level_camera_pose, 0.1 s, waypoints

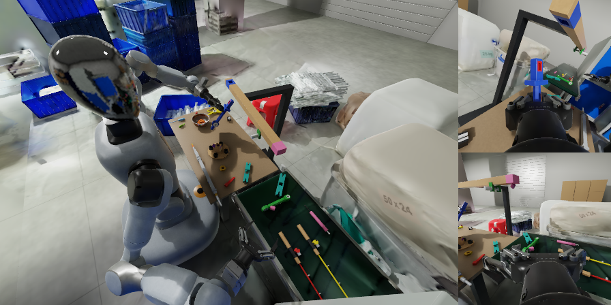R 137 705 223, 62 26 74, 77 -1 -64, 102. L -34 712 962, 72 31 -62, -49 -41 -77, 20. Camera 1304, 0 76 65, 100 0 0
R534676306562526574577499436102 L492678491572531438451459423020

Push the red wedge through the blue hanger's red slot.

L497678488578524442449470420000
